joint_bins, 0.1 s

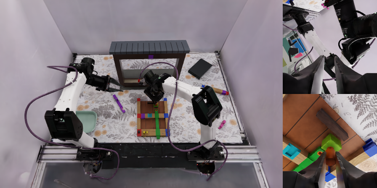R joints 42 112 86 -49 -2 -4, 296 -40 65, 18 20 -96, 71 -70 -2, 15. L joints -3 89 84 -77 50 -66, 266 144 265, 7 -78 -62, 84 -29 46, 18. Camera -179 23 949, 51 2 -86, 0 -100 -2

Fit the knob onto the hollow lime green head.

128 128 128 128 128 128 0 128 128 128 128 128 128 51
